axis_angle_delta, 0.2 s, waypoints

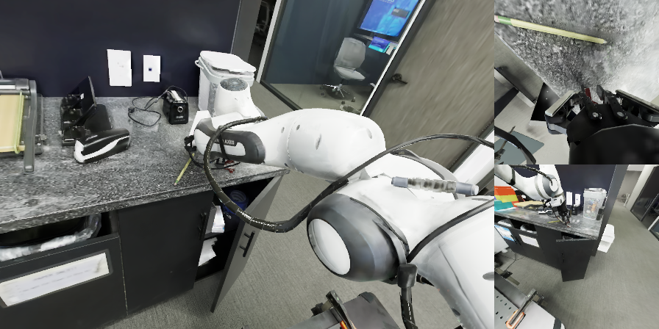R 855 58 22, 28 -16 -95, 87 -38 32, 35. Camera 194 363 572, 69 -43 -59, -36 -90 23

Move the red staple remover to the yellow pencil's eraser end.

position: -0.1 0.0 -0.1; rotation: -0.09 -0.99 0.12 0.1; gripper: 0.0
